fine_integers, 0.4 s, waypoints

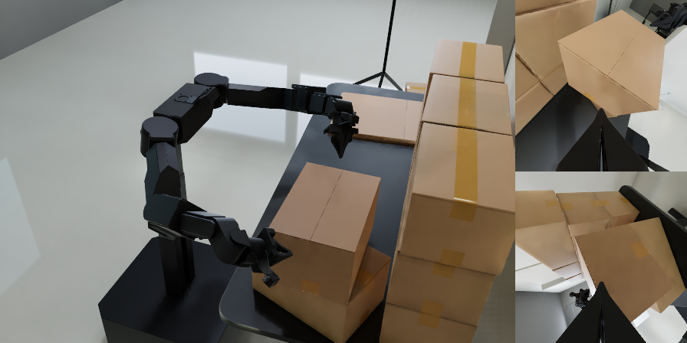R 677 -540 395, 66 61 -44, -44 -16 -88, 0. L 701 -40 401, 23 -76 -60, -84 -47 28, 0. Base. Camera 938 -1457 1297, -29 77 -56, 94 35 0
67742,-54023,39451,-17984,9817,-4015,0,70068,-4006,40061,21024,-10411,8041,0,0,0,0

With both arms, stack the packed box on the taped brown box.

done
